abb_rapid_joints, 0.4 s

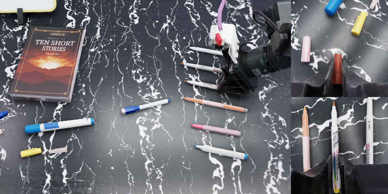R joints 3 105 58 -26 -46 -65, 350 -189 20, 18 72 -67, 97 -24 0, 9. L joints 46 82 25 -51 62 109, 179 303 19, 54 -70 -46, -79 -61 0, 10. Camera -117 -2 701, 54 -2 -84, -2 -100 1
T_ROB_R: MoveAbsJ [3.1,105.2,58.4,-25.6,-45.8,-64.6], vmax, fine, tool0;
T_ROB_R: g_MoveTo 9.1;
T_ROB_L: MoveAbsJ [46.1,82.1,24.9,-50.8,61.6,109.3], vmax, fine, tool0;
T_ROB_L: g_MoveTo 10.2;

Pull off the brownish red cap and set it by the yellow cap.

T_ROB_R: MoveAbsJ [2.4,101.8,61.1,-32.5,-47.8,-64.8], vmax, fine, tool0;
T_ROB_R: g_MoveTo 28.1;
T_ROB_L: MoveAbsJ [46.3,77.0,29.2,-63.0,63.5,110.3], vmax, fine, tool0;
T_ROB_L: g_MoveTo 28.0;
